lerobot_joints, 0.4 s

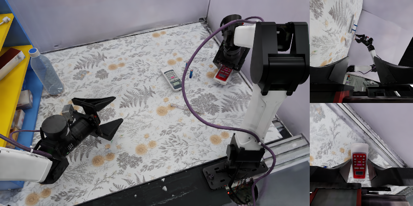R joints -19 106 68 -24 16 26, 376 -470 48, 34 -42 -84, -76 -65 2, 55. L joints -39 92 17 64 13 -106, 257 12 132, 62 -77 -17, 35 8 94, 83. Camera -137 3 702, 55 -17 -82, -31 -95 0
{"right_j1.pos": -19.4, "right_j2.pos": 105.8, "right_j3.pos": 68.3, "right_j4.pos": -24.1, "right_j5.pos": 16.3, "right_j6.pos": 26.5, "right_grip.pos": 65, "left_j1.pos": -38.9, "left_j2.pos": 91.7, "left_j3.pos": 17.5, "left_j4.pos": 64.4, "left_j5.pos": 12.7, "left_j6.pos": -106.4, "left_grip.pos": 100}

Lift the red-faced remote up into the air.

{"right_j1.pos": -15.3, "right_j2.pos": 93.1, "right_j3.pos": 69.5, "right_j4.pos": -37.3, "right_j5.pos": 15.5, "right_j6.pos": 31.6, "right_grip.pos": 48, "left_j1.pos": -39.1, "left_j2.pos": 92.3, "left_j3.pos": 18.2, "left_j4.pos": 64.2, "left_j5.pos": 12.3, "left_j6.pos": -106.5, "left_grip.pos": 100}
